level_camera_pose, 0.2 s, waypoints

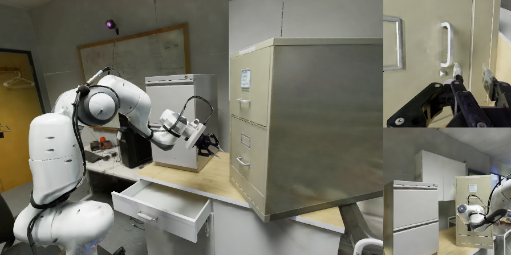R 140 371 903, 79 61 -2, -61 78 -14, 36. Camera 633, -1 24 97, 100 5 0
R535593476579561498439578486036

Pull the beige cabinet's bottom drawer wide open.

R540592474581559492441580487035
